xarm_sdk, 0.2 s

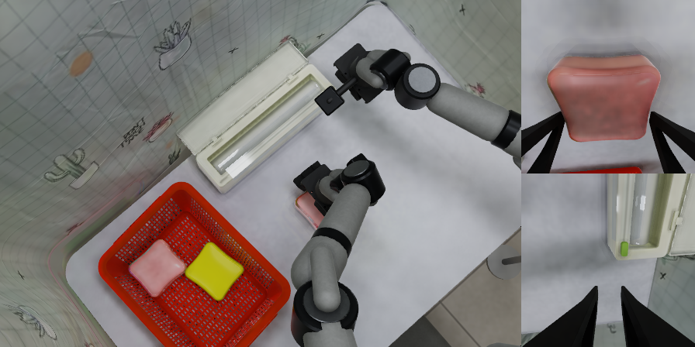R 530 -288 147, 17 1 -99, 98 2 17, 24. L 388 -98 39, -4 13 -99, -100 1 4, 89. Camera 308 138 1245, 17 -14 -97, -64 -77 0
right.set_servo_cartesian([529.8, -288.1, 146.8, 170.1, -0.3, 91.1])
right.set_gripper_position(227)
left.set_servo_cartesian([387.9, -98.2, 38.8, 177.6, 7.6, -90.9])
left.set_gripper_position(840)

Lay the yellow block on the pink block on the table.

right.set_servo_cartesian([529.9, -288.2, 146.9, 170.1, -0.3, 91.1])
right.set_gripper_position(232)
left.set_servo_cartesian([388.0, -84.4, 84.8, 177.5, 7.5, -90.2])
left.set_gripper_position(850)
